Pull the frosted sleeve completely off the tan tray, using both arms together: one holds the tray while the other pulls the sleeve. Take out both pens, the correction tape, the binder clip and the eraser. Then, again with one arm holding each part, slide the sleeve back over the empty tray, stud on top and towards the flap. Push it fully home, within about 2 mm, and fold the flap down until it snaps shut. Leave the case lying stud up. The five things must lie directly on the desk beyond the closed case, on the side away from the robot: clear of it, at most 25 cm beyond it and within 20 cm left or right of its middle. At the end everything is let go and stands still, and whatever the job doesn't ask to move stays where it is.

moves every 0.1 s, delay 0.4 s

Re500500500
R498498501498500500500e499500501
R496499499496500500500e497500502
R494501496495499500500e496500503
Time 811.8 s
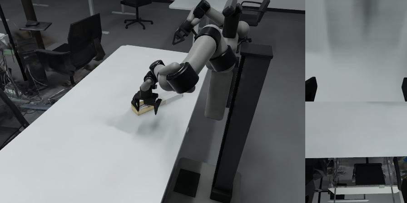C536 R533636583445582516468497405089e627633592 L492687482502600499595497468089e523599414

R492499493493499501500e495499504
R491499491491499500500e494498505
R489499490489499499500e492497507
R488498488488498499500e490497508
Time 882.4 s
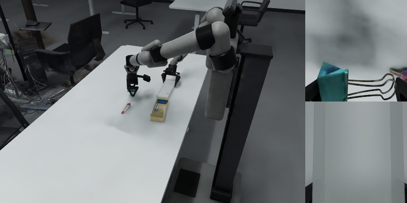C536 R528718591483587453406500534074e591607603 L468709558498600500511500401074e508613492

L507508503501500498513
L507507502501501498510
L506507501
L505507501
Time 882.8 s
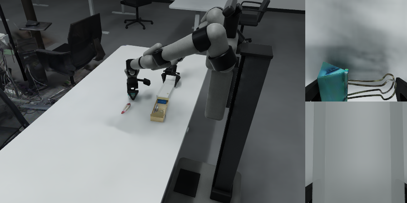C536 R528718591483587453406500534074e591607603 L468716559498600499510499401075e511618498

L506507501
L506488501
L503469500500499500500
L500461490500492503460
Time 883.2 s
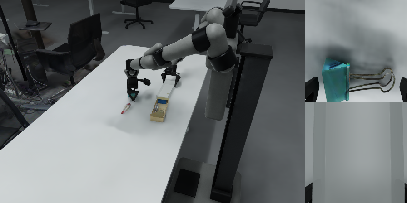C536 R528718591483587453406500534074e591607603 L469717560499600499510499400085e512618498

L496465478498484506460
L504483467497481505460
L505490469498480505471
L508493472499481505488e494486473
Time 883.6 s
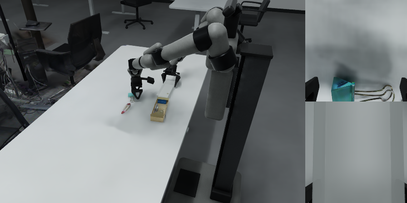C536 R528718591483587453406500534074e591607603 L475713562503600501511501401078e510616494

L509494473499481505500e495489476
L510495473500480504500
L510495472499480505500
L510495473499480505500
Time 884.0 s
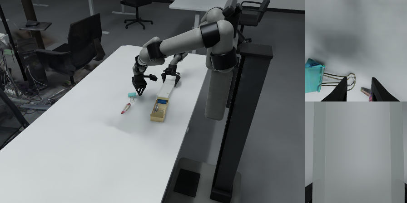C536 R528718591483587453406500534074e591607603 L480707551498600498536499407023e505606482

L511495474499481504500
L511496473499481504500
L512498472499480504500
L515499473499480503500
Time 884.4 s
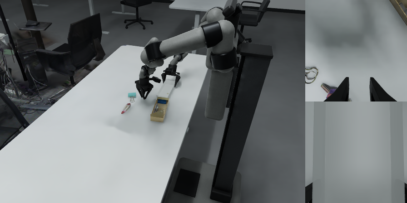C536 R528718591483587453406500534074e591607603 L487707541495600496561500420022e504604474

L519501474499480502500
L519502474499480502500
L518502475500481501500
L512503483500488500500
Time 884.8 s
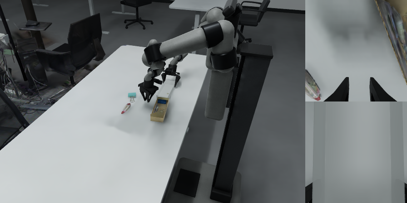C536 R528718591483587453406500534074e591607603 L492705530490599492580504440022e503604468

L511504484499490500500
L510501485499489501500
L513503484499489500500
L511505486499491499500
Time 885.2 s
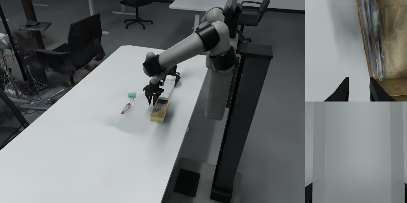C536 R528718591483587453406500534074e591607603 L499705521489599489592506461022e503614461

L506507491500494500500
L501508495500497500500
L499509495499497500500
L501507496
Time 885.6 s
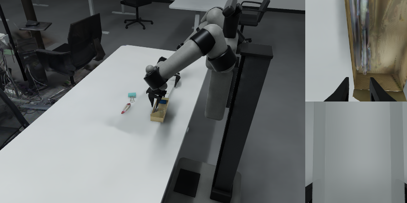C536 R528718591483587453406500534074e591607603 L503705516488598487596508474022e504623456

L502507497
L500506497500498500500
L500506497
L501506497500497500500e500499501
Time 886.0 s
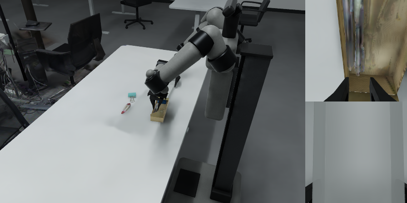C536 R528718591483587453406500534074e591607603 L504708514489598487597508478022e504627454

L500504498e499496502
L497501499
L495497502
L495497502
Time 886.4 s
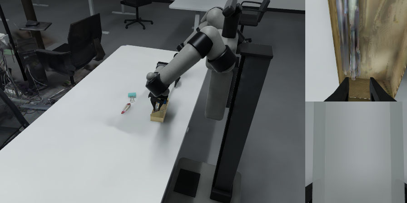C536 R528718591483587453406500534074e591607603 L505710513490599487598508480022e505629454

L495497502
L495497501
L496497501
L498499500
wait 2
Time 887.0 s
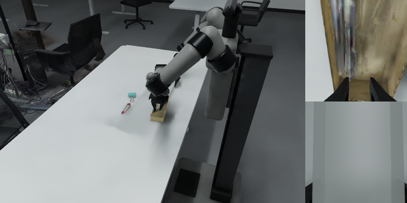C536 R528718591483587453406500534074e591607603 L505711512490598486598507482022e505629454

L498502505503502499485
L497505510507504498485
L494506511507504498494
L493506509506503499505e497483503
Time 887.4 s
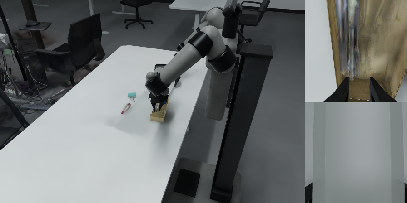C536 R528718591483587453406500534074e591607603 L505711513489598486598508481022e505628454

L495508502502502500505e499490504
L498506500
L501506501
L503508500
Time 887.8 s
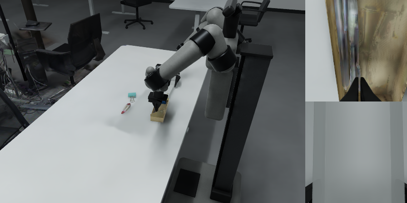C536 R528718591483587453406500534074e591607603 L505713517492600495597506477002e504623455

L503509500
L504508501
L508507500
L512506499
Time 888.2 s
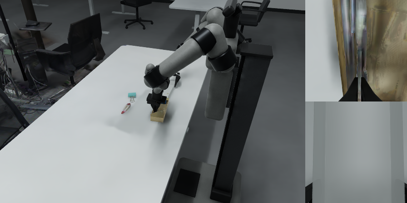C536 R528718591483587453406500534074e591607603 L503715517491600495597507477003e504621456

L516506497e501504499
L516505497e501504498
L515503497
L515503498
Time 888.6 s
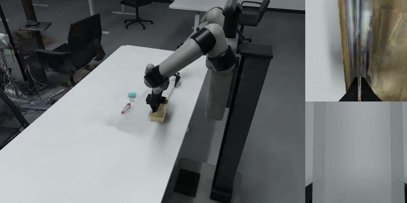C536 R528718591483587453406500534074e591607603 L502716517490599496597508477003e504622456

L513498499
L509492499
L504488501502498497524
L500487504503497496524
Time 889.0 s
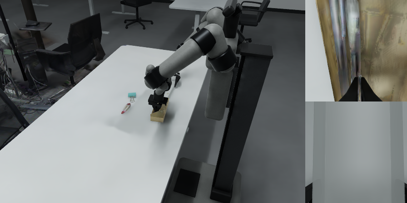C536 R528718591483587453406500534074e591607603 L505717517490599496597509476003e504622456

L499492505505496495513
L499495508506495494500
L500498505505495494500
L500499504503497496500
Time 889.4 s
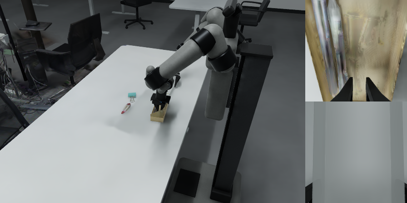C536 R528718591483587453406500534074e591607603 L509714517494600497597506477020e504623455

L501502501502498498500
L502504501
L502506500
L501505500
